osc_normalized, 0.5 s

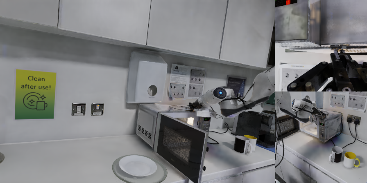R 756 -17 269, 83 -34 -44, 38 93 0, 8. Camera -121 975 474, 86 -50 -10, -49 -87 11

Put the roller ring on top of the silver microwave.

[0.003, 0.001, -0.004, 0.000, 0.000, 0.000, 1.00]
